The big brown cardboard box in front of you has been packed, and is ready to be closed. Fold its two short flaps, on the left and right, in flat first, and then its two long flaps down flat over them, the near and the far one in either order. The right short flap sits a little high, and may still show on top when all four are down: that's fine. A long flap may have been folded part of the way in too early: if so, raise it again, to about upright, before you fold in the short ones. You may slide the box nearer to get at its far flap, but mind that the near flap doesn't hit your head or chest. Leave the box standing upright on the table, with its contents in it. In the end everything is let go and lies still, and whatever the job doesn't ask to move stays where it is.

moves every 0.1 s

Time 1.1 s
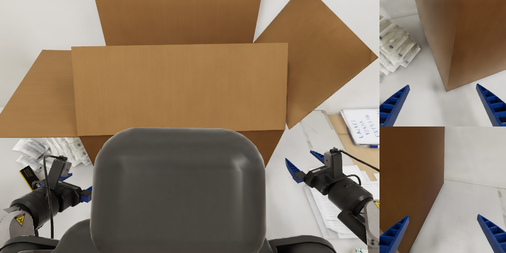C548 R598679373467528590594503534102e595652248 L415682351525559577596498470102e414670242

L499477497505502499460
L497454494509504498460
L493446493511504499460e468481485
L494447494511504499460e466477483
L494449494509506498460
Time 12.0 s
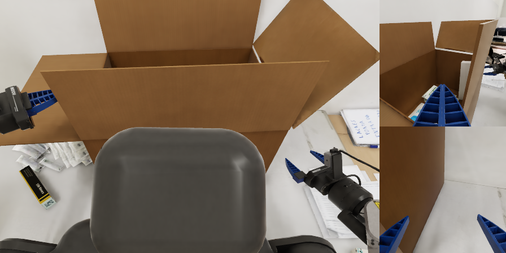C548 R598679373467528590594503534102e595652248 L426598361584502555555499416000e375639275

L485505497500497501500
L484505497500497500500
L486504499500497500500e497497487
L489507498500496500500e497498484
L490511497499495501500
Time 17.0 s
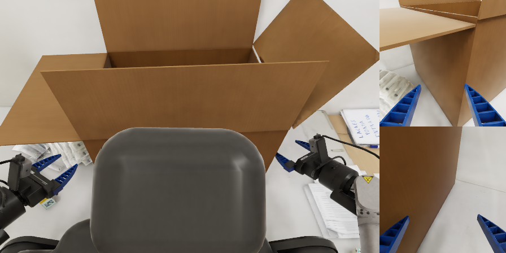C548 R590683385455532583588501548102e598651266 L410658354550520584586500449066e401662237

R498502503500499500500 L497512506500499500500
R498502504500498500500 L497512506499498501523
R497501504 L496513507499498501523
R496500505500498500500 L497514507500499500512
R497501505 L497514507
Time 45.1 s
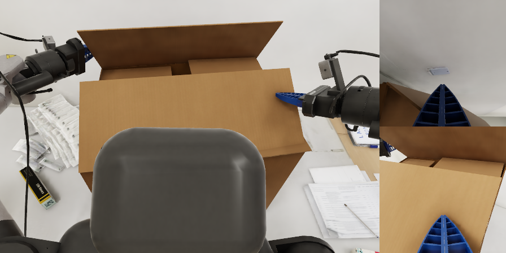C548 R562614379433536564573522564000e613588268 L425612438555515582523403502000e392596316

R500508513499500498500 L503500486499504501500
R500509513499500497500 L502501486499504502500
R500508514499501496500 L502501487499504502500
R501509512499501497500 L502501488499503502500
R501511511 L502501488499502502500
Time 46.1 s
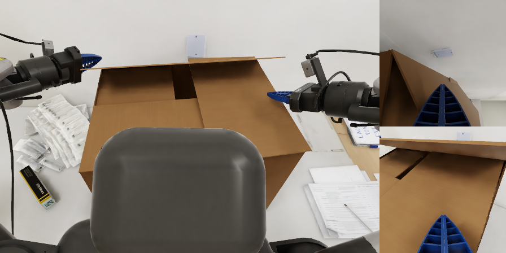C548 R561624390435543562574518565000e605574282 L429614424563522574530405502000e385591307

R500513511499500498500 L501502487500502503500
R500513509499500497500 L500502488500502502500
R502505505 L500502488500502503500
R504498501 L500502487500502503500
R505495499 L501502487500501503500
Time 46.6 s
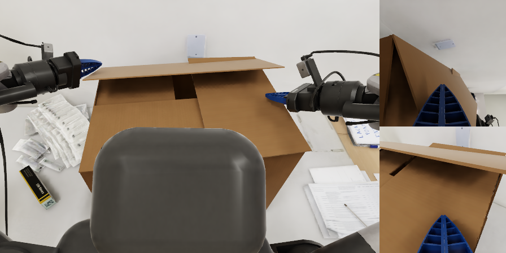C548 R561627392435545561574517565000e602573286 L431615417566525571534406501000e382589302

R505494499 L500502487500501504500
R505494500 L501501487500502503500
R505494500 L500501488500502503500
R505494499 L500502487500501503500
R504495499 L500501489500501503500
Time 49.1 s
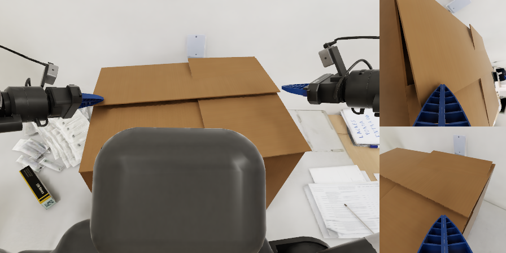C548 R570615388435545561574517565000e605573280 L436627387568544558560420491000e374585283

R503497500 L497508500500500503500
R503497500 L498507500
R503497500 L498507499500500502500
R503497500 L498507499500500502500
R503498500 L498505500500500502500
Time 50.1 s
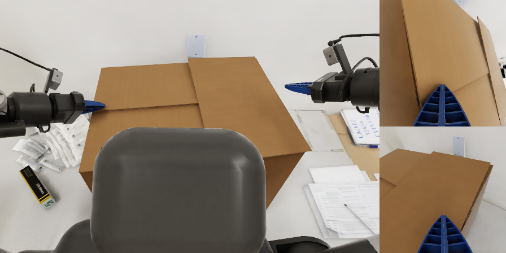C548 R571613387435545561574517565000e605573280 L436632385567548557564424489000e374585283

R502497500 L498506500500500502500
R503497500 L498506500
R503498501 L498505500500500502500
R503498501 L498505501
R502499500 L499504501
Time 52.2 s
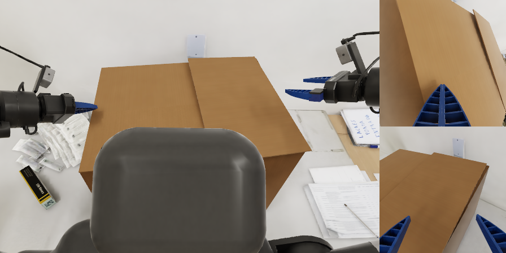C548 R576610383435545561574516566100e607576276 L432628380567550555569430480005e372585278

R507497496 L492487495504501503540
R506495496 L491485495504501502540
R507495496 L492486495503502502540
R507495495501500499500 L491486496504502503540
R507495495 L491486496505502503540
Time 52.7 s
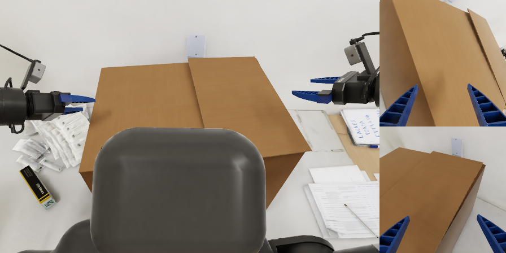C548 R579609381436546562574514566102e609578274 L428623377567550555571435474083e371586274

R503495497 L493489497503501502526
R505495497 L492489497503501501511
R506495496501499500500 L491487495504501502500
R507494496 L490486495504501502500
R507495496 L492486495504502502500
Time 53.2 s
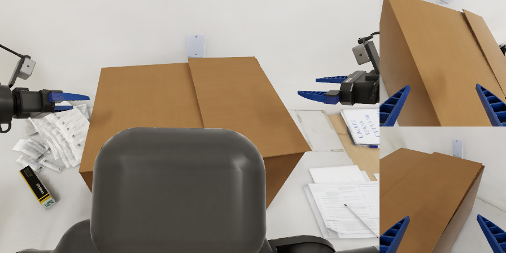C548 R582607378435545561573514567102e610580273 L425618374567550555572438468101e370587271

R507495496501500499500 L492487496504501502500
R506495496 L492488496503501503500
R504495497 L492489496503501502500
R502497498 L495492499
R503497498 L495493499502500501500
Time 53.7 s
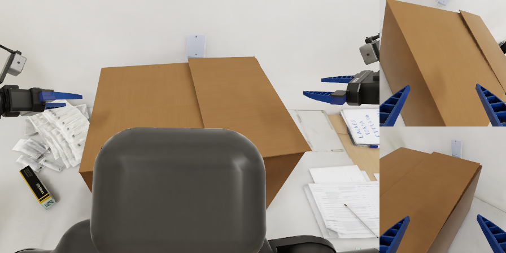C548 R584605377436545562573512567102e611582272 L422614371567550555573442464101e370587268

R503497497 L495491498502501502500
R504497498 L494490498503501502500
R504497498501499500500 L494491498503500501500
R503497498 L494492498502500501500
R503498498 L495493499
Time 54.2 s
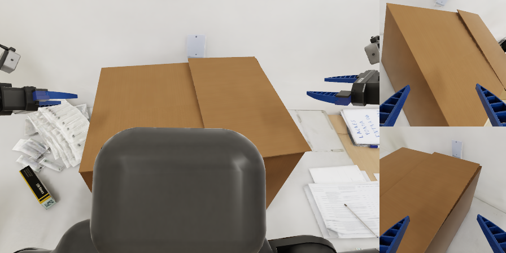C548 R586604376435545562573512568102e611583272 L420611370567550555574444461101e370587267

R503498498 L495493499503500501500
R503498498 L496494499503500501500
R503498498 L496494499
R502497499 L497494498502501501500
R502498499 L495494499
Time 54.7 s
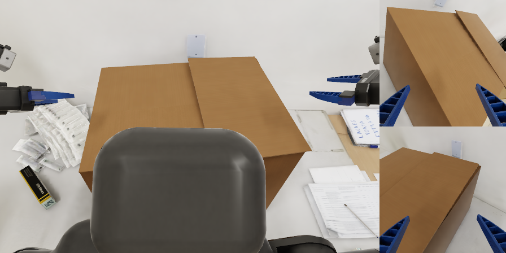C548 R587603375435545562573512568102e611583272 L419610369567550555574447459101e370588266

R502498498501500499500 L495493499
R503498498 L496493499502500501500
R501497498 L496493499
R502498499 L495494499502500501500
R502498499 L495494499
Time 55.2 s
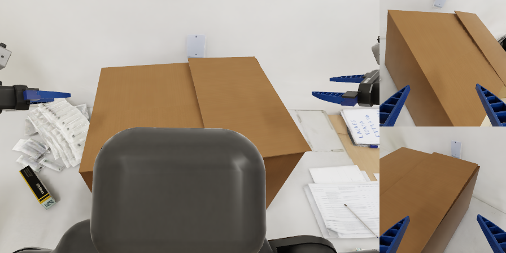C548 R588603374436545562573511568102e611584271 L418608368567550555574448457101e370588266

R502498498 L496494499502500501500
R501498499 L497495500
L498497501
L498498501
L498498501
L498498501
L499498501
hold
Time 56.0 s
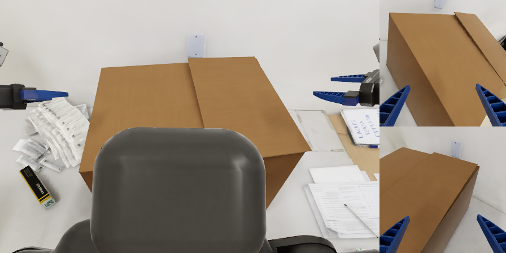C548 R588602374436545562573511568102e612584271 L417607367566550556574449457101e370588265

hold
hold
hold
hold
hold
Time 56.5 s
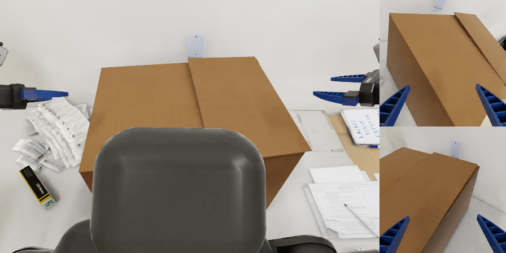C548 R588602374436545562573511568102e611584271 L417607367566550556575449457101e370588265

hold
hold
hold
hold
hold
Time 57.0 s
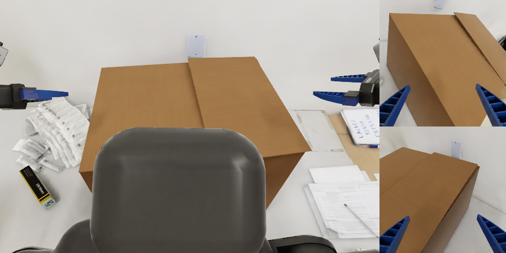C548 R588602374436545562573511568102e611584271 L417607367566550556575449457101e370588265

hold
hold
hold
hold
hold
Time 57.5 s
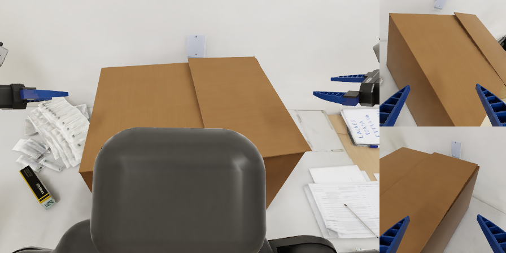C548 R588602374436545562573511568102e611584271 L417607367566550556575449457101e370588265

done
